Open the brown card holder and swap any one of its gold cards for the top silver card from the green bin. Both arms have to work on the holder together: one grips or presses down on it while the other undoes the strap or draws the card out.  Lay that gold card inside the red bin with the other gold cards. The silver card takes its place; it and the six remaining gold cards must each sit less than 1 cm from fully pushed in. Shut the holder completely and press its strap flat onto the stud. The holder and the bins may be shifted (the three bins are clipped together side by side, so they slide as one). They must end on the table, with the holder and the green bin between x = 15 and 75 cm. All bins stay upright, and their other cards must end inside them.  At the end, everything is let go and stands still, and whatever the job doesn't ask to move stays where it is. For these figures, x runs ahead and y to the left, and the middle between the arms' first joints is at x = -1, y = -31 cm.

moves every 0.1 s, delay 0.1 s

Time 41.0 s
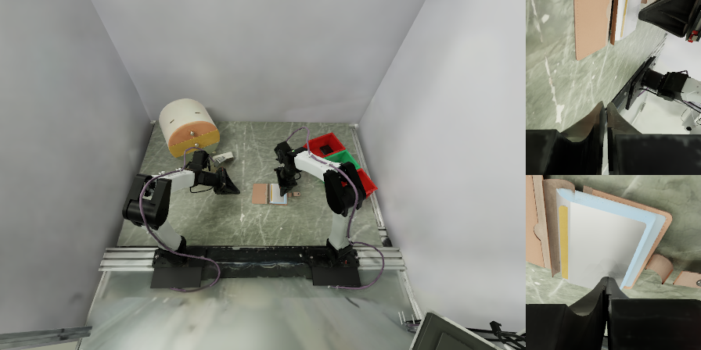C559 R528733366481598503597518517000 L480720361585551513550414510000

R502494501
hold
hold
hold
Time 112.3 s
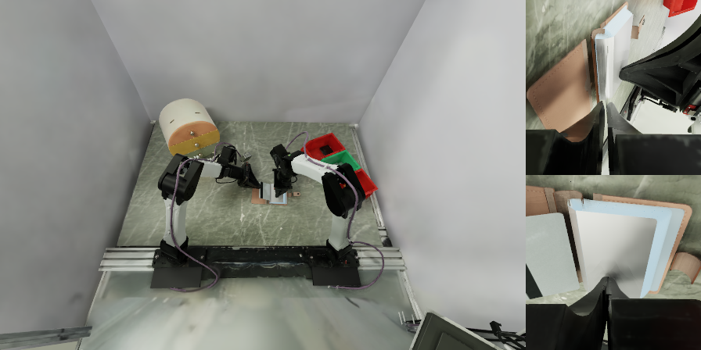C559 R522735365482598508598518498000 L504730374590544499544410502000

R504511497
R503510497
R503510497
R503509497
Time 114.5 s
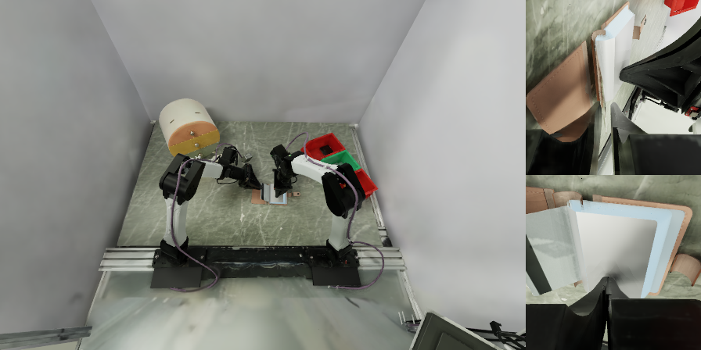C559 R522735365482598508598518498000 L505731373590543498543410501006

R503509497 L500503499
R504509498 L499507500
R504509498 L499510500
R504509498 L499509500
R504509498 L499509501
R504509498 L499508501
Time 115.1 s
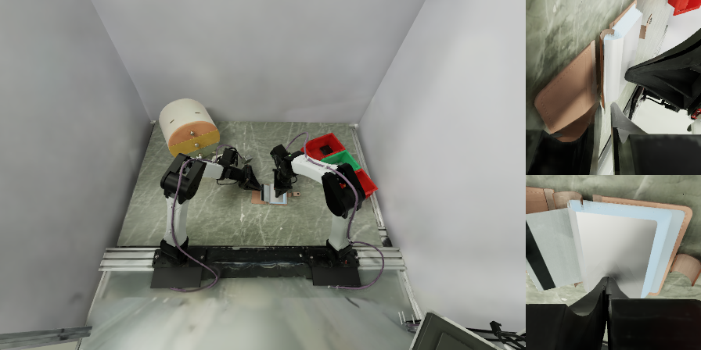C559 R522735365482598508598518498000 L504733373590544497544410503006

R504509498 L499510502
R504509498 L499511501
R504509498 L499509501
R504509498 L499506501
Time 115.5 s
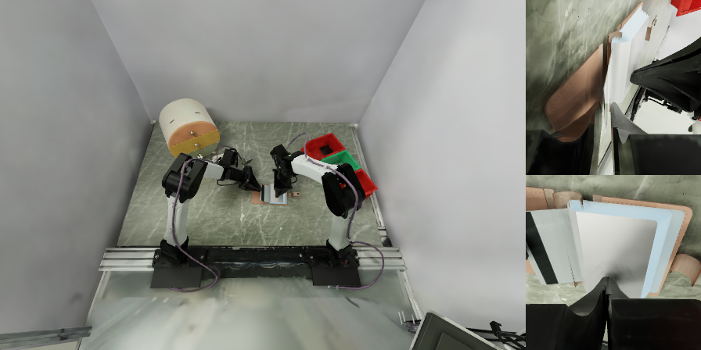C559 R522735365482598508598518498000 L504736372590544497544410503006

R504509498 L499503502
R504509498 L499502502
R504509498 L499503501
R504509498 L499503501
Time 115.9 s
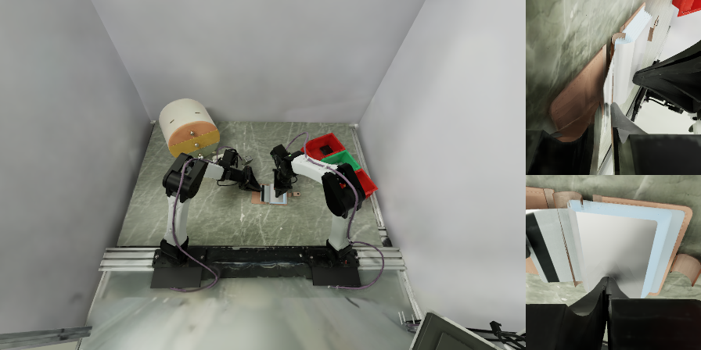C559 R522735365482598508598518498000 L505736373590544497544410503006

R504509498 L498502501
R504509498 L499502501
R504509498
R504509498
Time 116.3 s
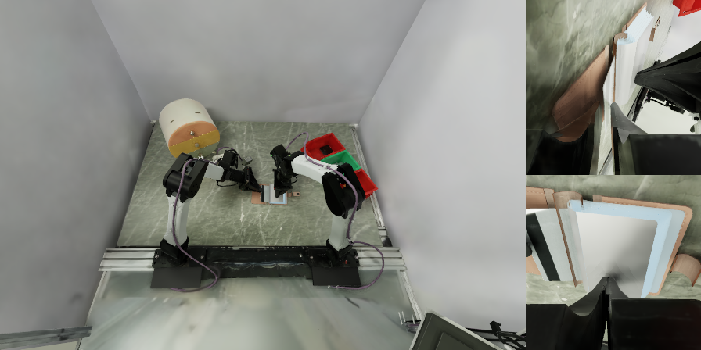C559 R522735365482598508598518498000 L504736373590543498543410502006

R504509498
R504509498
R504509498 L502501500500501500500
R504509498 L505502499500502500500
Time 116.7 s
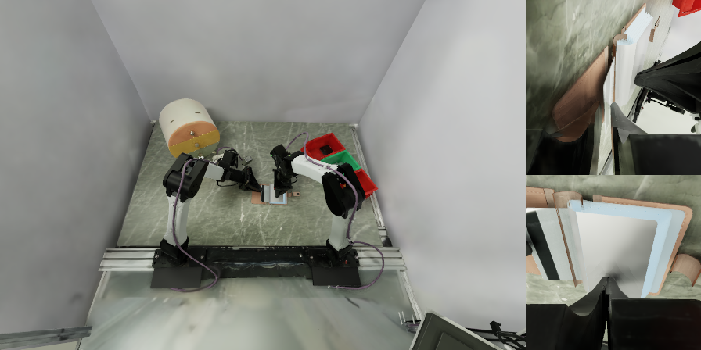C559 R522735365482598508598518498000 L505736373590543498543410502006

R504509498 L505502500
R504509498 L504500501
R504509498 L504497502
R504509498 L504497503
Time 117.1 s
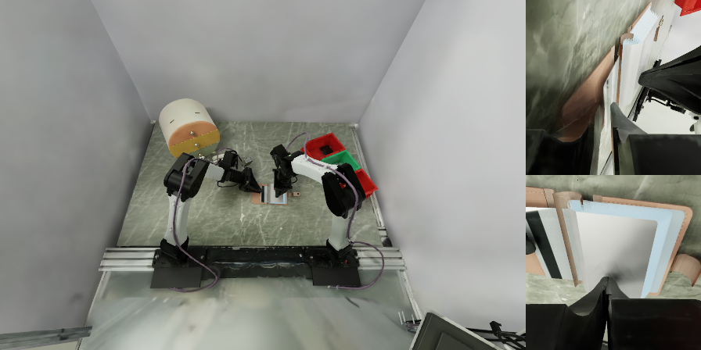C559 R522735365482598508598518498000 L504738372590543497543410503006

R504509498 L504497503
R504509498 L504497503
R504509498 L504497503
R504509498 L503497503
R504509498 L501497502
R504509498
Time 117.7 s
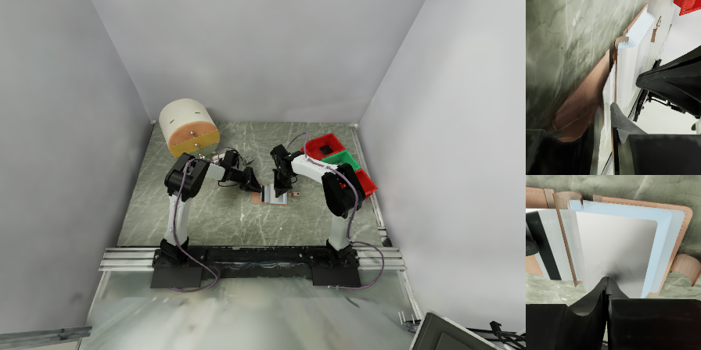C559 R522735365482598508598518498000 L506737373590543497543410501006

R505509498
R505509498
R505509498
R504509498
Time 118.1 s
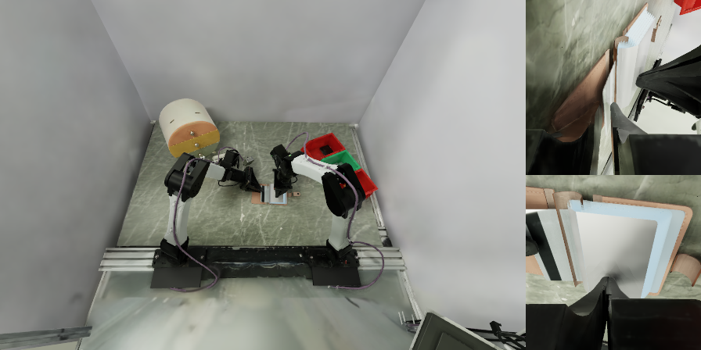C559 R522735365482598508598518498000 L506737372590543496543410501006

R504509498
R504509498 L500499501501500500495
R504509498 L500499501501500500495
R504509498
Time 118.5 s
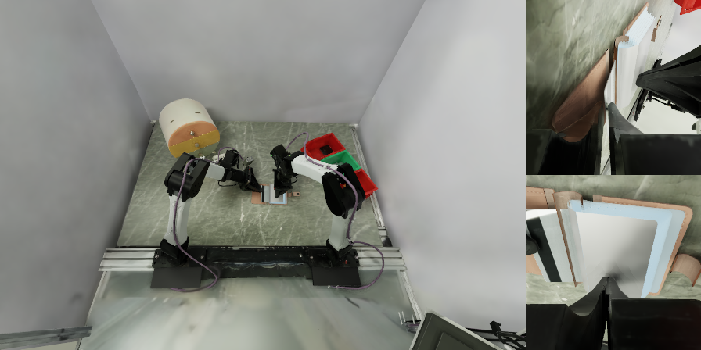C559 R522735365482598508598518498000 L506737372590543496543410501001

R504509498
R505509498
R505509498
R505509498 L496499501500498500500
R504509498 L493499501
R504509498 L492499501499497501500
R504509498 L490498500499497501500
R504509498 L487498499499496501500
R504509498 L485498499498495501500
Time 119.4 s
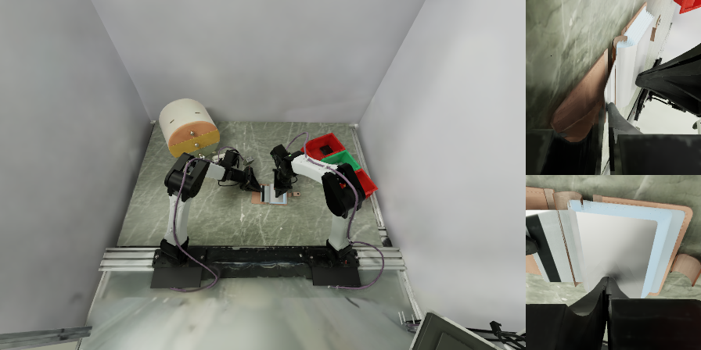C559 R522735365482598508598518498000 L505737373590543496543410501001

R505509498 L487498498499496501500
R505509498 L490498499499497501500
R505509498 L493498499500497501500
R504509498 L494498499
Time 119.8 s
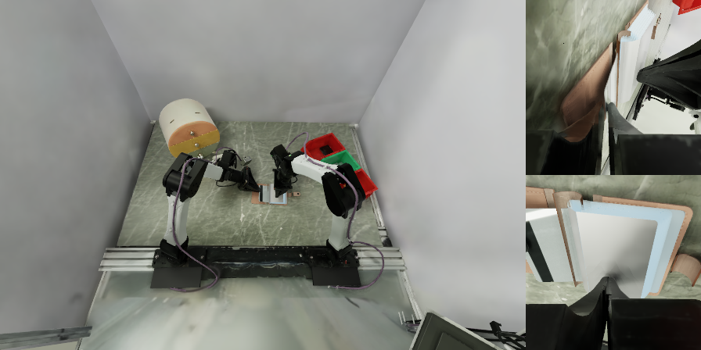C559 R522735365482598508598518498000 L503737373590542497543410502001

R504509498 L494498499
R504509498 L494498499499497501500
R504509498 L495499500
R505509498 L497499501
R505509498
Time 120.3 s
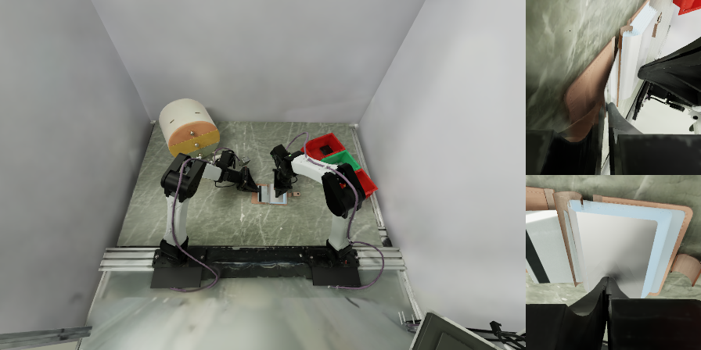C559 R522735365482598508598518498000 L502737372590543498543410503001

R505509498
R504509498
R504509498
R504509498 L499493502501502500500
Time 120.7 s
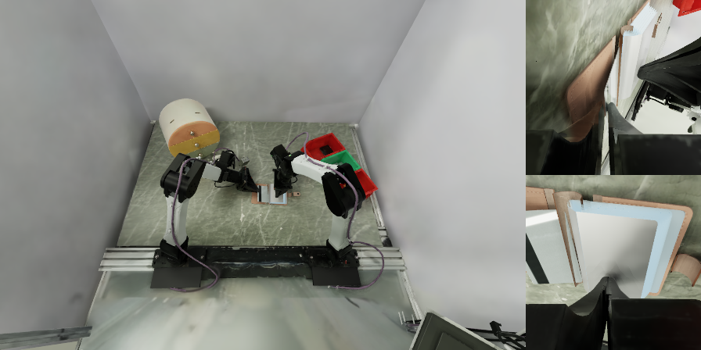C559 R522735365482598508598518498000 L502736372590543499543410504001

R505509498 L499485503500505500500
R505509498 L499486503500505500500
R505509498 L500487504501504499500
R504509498 L504490500502504498500
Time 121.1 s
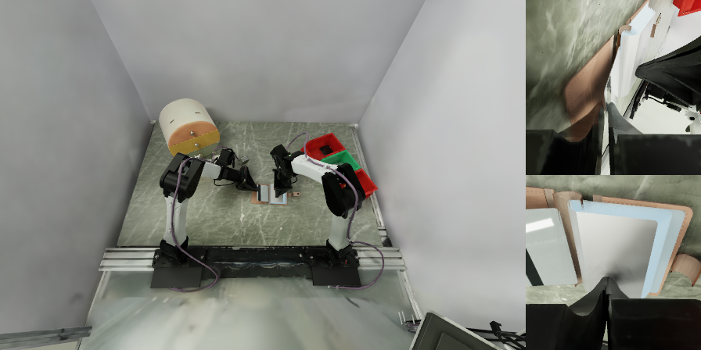C559 R522735365482598508598518498000 L501735373589545498545411505001

R504509498 L508493498502504498500
R504509498 L511493499502504498500
R505509498 L512493499502504498500
R505509498 L510493501502503498500
R505509498 L510493501502503498500
R504509498 L510493501502503498500
R504509498 L509493502502503498500
R505509498 L509493502502503498500
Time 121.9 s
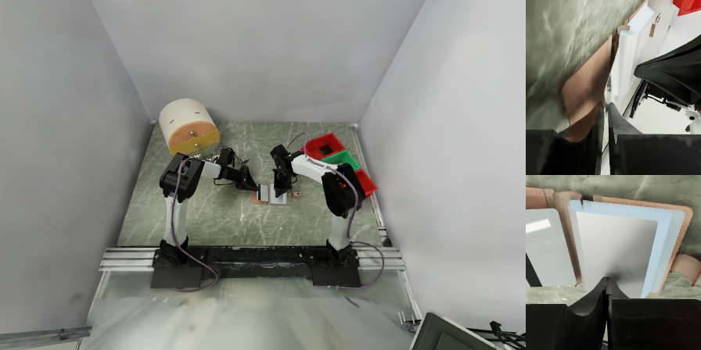C559 R522735365482598508598518498000 L501735373589545497545411505001

R505509498 L508494501502503498500
R505509498 L505498499
R504509498 L501501497
R504509498 L500501497
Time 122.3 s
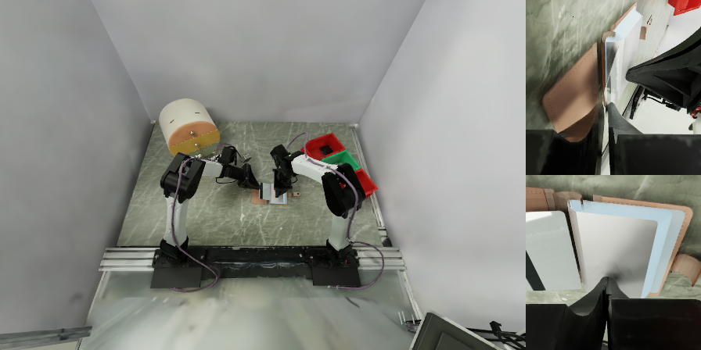C559 R522735365482598508598519498000 L503733374590544497544410502001

R505509498 L499501498
R505509498 L499501498
R505509498 L499501498
R504509498 L500501498
R505509498
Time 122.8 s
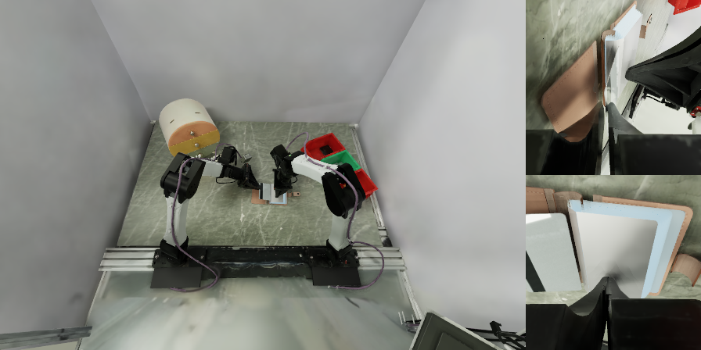C559 R522735365482598507598519498000 L503733374590544496544410502001

R505509498 L500502499
R505509498 L499502500
R505509498 L499503500
R505509498 L499503500
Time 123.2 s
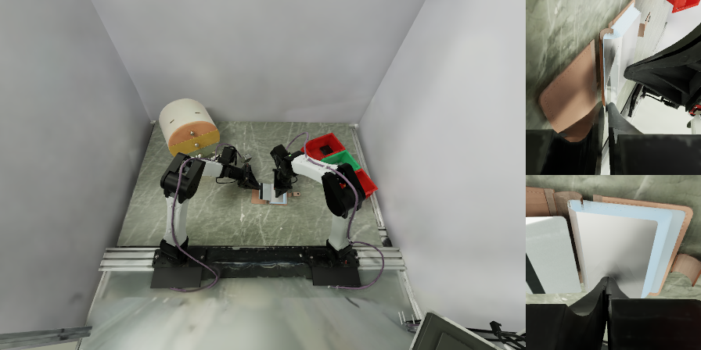C559 R522735365482598507598519498000 L503733373590543496543410502001

R505509498 L499503500
R504509498 L499503500
R504509498 L500502500
R505509498 L500502500
R505509498
R505509498
R505509498
R505509498
R505509498 L502502500
R505509498 L503504499
R505509498 L503504499
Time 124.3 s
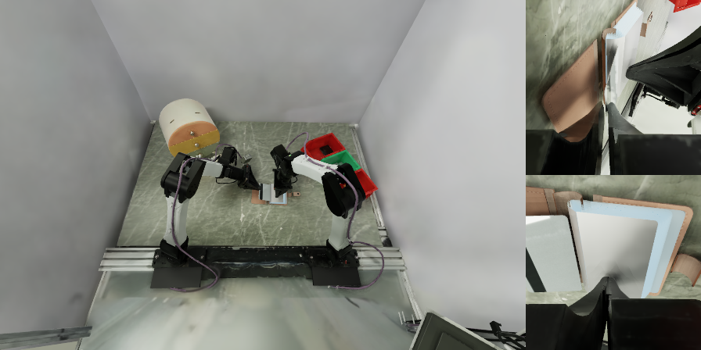C559 R522735365482598507598519498000 L503733373590543495543410503001

R505509498 L503502500
R505509498 L503501500
R505509498 L503500500
R505509498 L503500500
R505509498 L503500500
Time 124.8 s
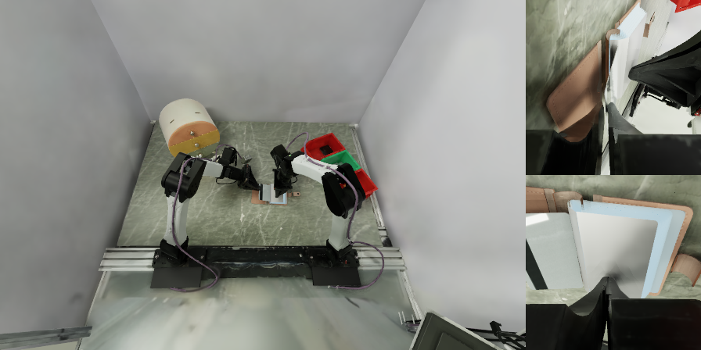C559 R522735365482598507598519498000 L503734373590543495544410503001

R505509498 L502500499
R505509498
R505509498
R505509498
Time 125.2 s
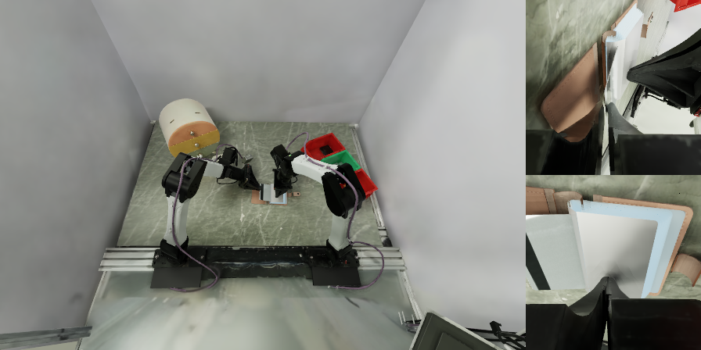C559 R522735365482598507598519498000 L504734373590543495543410501001

R505509498 L499502499
R505509498 L499502499
R505509498 L499502499
R505509498 L499502499
R505509498 L499502499
R505509498 L499502499
R505509498 L499502499
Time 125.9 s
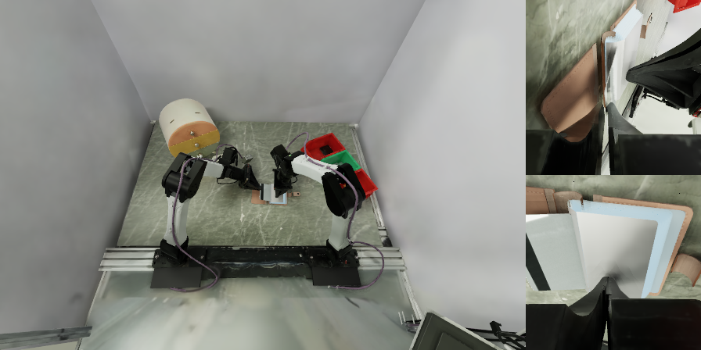C559 R522735365482598507598519498000 L504734373590543495543410502001

R505509498
R505509498
R505509498
R505509498
R505509498 L500503500499501501500
R505509498 L500505500
R505509498 L500505500
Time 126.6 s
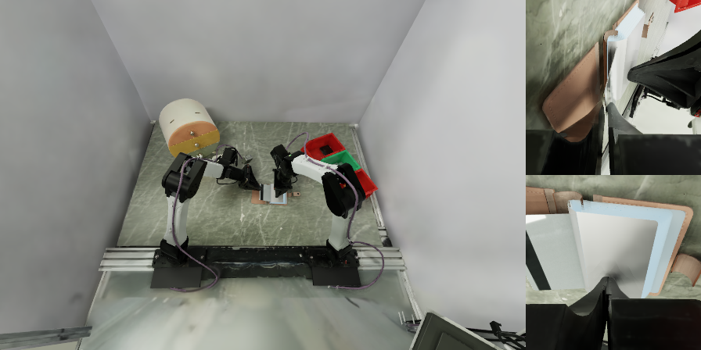C559 R522735365481598507598519498000 L504734373590543495543410502001

R505509498 L500504500
R505509498
R505509498
R505509498
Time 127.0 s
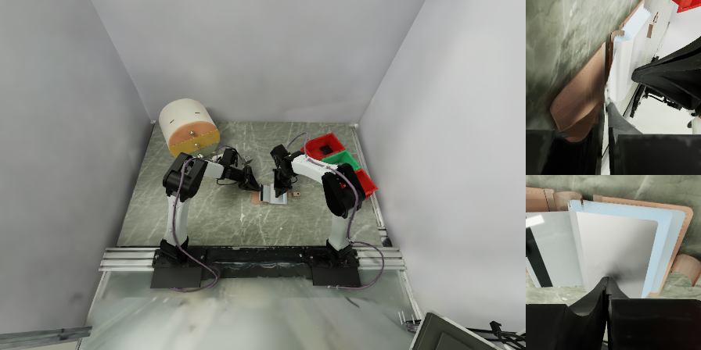C559 R522735365481598507598519498000 L504735373590543495544410504001

R505509498
R505509498
R505509498 L501499502
R505509499 L501498502
R505509499 L501498502
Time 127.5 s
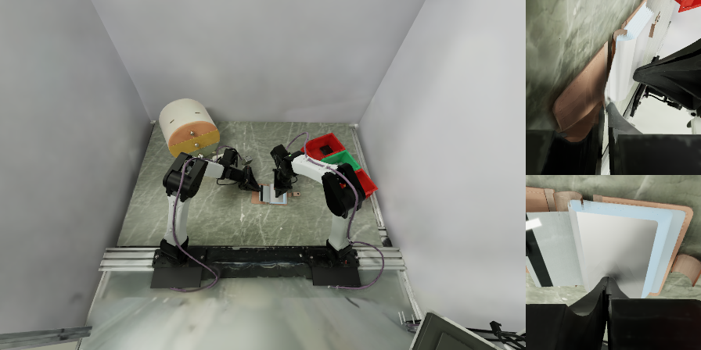C559 R522735365481598507598519498000 L504736372590544494544410504001

R505509498 L501498502
R505509498
R505509498
R505509499
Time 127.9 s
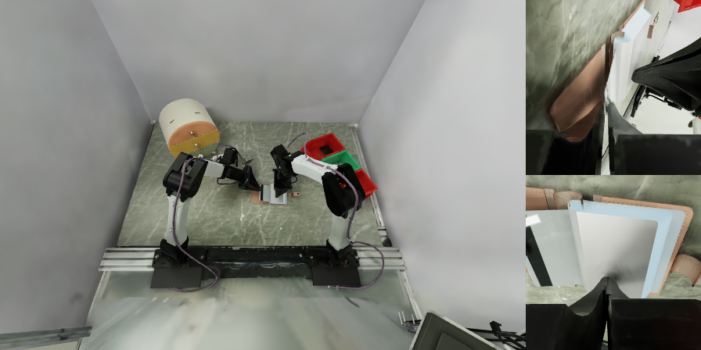C559 R522735365481598507598519498000 L504735373590544494544410503001

R505509498
R505509498
R505509498 L500498499
R505509499 L500495499
R505509498 L500493499501500499500
R505509498 L500490499
R505509498 L500490500
R505509499 L500490499
R505509499 L500490500
R505509498 L500490500
R505509498 L500490500
R505509498 L500490500
R505509499 L500490500
R505509499 L500491500
R505509499 L500491500
R505509499 L500493500
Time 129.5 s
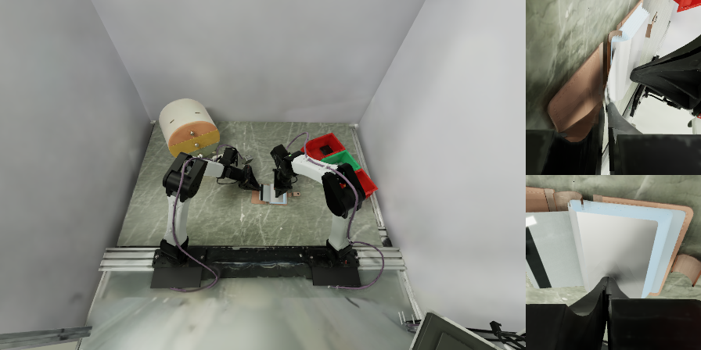C559 R522735365481598507598519498000 L504734373590544495544410502001

R505509498 L500497499
R505509498 L499501498
R505509498 L499503498
R505509498 L499503498
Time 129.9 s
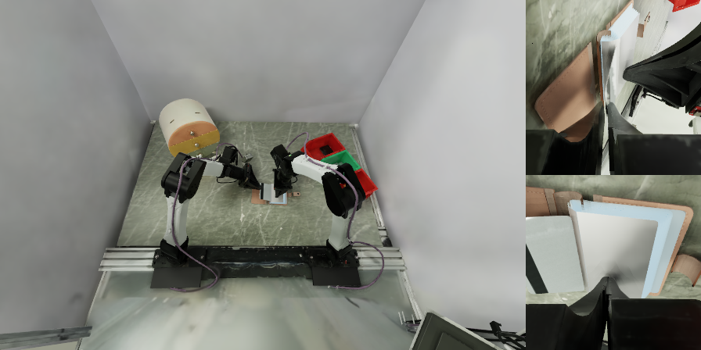C559 R522735365481598507598519498000 L504732373590543495543410501001

R505509498 L499503498
R505509499 L499502498
R505509499 L499503498
R505509499 L499502498
R505509498 L499502498
R505509499
R505509499
R505509499
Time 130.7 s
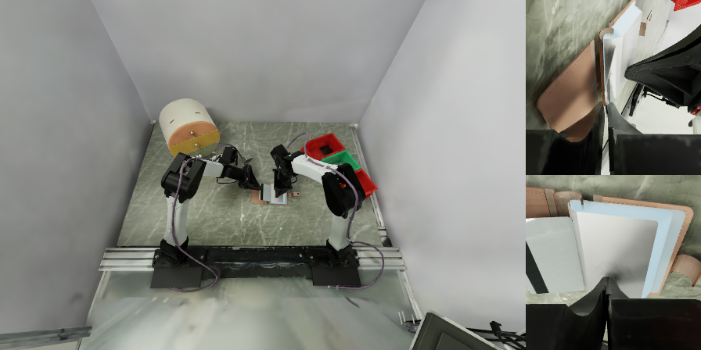C559 R522735365481598507598519498000 L504733373590543495543410502001

R505509498
R505509499 L502499500502500500500
R505509499 L503497500503500500500
R505509499 L503497500503500500500
R505509499 L503496502503500499500
R505509499 L504495503504500499500
R505509498 L504495503504500499500
